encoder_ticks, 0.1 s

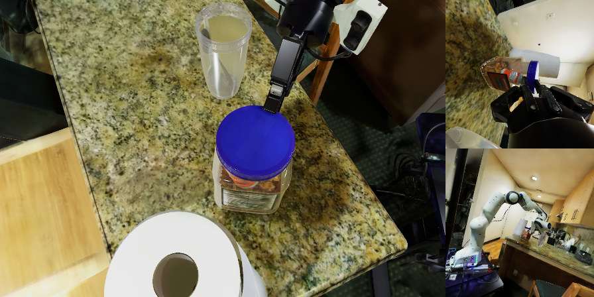R joints -33 18 14 -103 67 102 -28, 658 1 188, 31 87 -38, 14 35 93, 23. Camera 710 292 626, 4 -44 -90, -100 -8 0
1673,2255,2205,876,2806,3209,1732,23

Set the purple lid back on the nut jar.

1672,2259,2204,870,2807,3214,1720,0
